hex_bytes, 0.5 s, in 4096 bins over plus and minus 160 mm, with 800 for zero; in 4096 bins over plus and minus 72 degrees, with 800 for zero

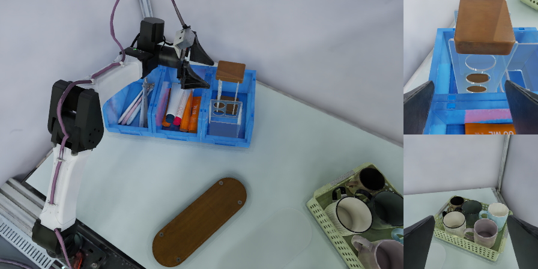R 277 414 -107, 62 -16 77, 78 -1 -63, 85. L 10 618 522, 98 12 -15, -15 -2 -99, 85. Camera 770, -1 89 45, 100 2 0

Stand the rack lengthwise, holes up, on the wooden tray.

8008008008008008000007FC8057FA8077FE807000
